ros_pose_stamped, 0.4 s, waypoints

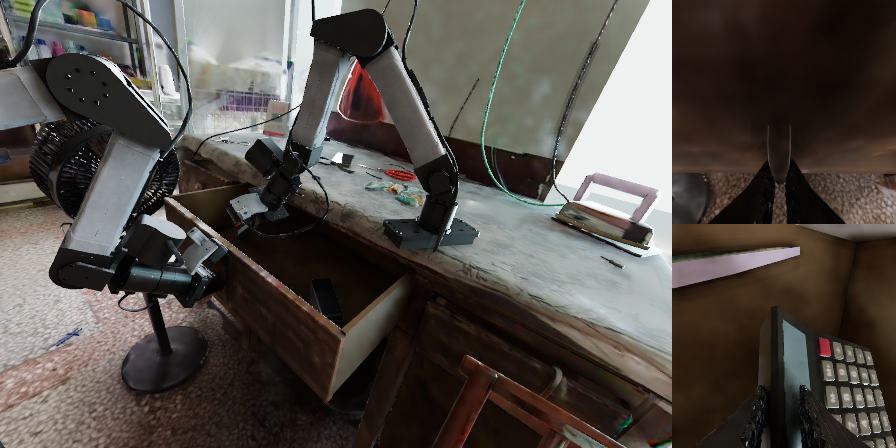R 282 -75 148, 42 34 -84, 70 47 54, 23. L 125 14 76, 42 -71 -56, -86 -51 0, 9. Camera -391 -21 498, 82 -35 -44, -32 -94 15
right_pose: {position: {x: 0.2819, y: -0.0752, z: 0.1481}, orientation: {x: 0.447, y: 0.849, z: 0.257, w: 0.112}}
right_gripper: {position: 0.0225}
left_pose: {position: {x: 0.1247, y: 0.0138, z: 0.0756}, orientation: {x: 0.769, y: -0.436, z: 0.406, w: 0.230}}
left_gripper: {position: 0.0089}

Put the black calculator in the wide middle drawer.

right_pose: {position: {x: 0.2983, y: -0.0481, z: 0.1090}, orientation: {x: 0.447, y: 0.826, z: 0.326, w: 0.103}}
right_gripper: {position: 0.0000}
left_pose: {position: {x: 0.1249, y: 0.0135, z: 0.0755}, orientation: {x: 0.769, y: -0.436, z: 0.406, w: 0.230}}
left_gripper: {position: 0.0000}
